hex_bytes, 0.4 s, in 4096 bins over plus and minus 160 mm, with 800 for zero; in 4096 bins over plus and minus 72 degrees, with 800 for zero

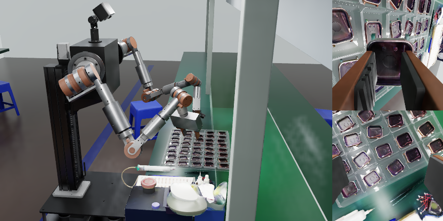R 126 697 1561, 28 88 37, 83 -3 -56, 67. L 176 769 1861, -7 70 -71, -7 -71 -70, 19. Camera 874, 0 34 94, 100 0 0

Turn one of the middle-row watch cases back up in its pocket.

C63614ABF8EB8F46E015480E8157F87F880780E955
